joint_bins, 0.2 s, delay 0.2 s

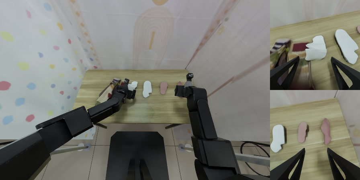R joints 2 11 -1 -104 -8 -10 68, 506 -281 125, 55 -8 -83, -14 -99 1, 61. L joints 22 -23 -65 83 41 33 -21, 559 74 52, 73 -26 -63, -33 -94 0, 91. Torso joints 20. Base. Camera 220 23 629, 50 0 -87, 1 -100 0

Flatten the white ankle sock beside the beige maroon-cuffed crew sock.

128 128 128 128 128 128 128 158 128 130 128 122 129 126 130 234 128 128 128 128
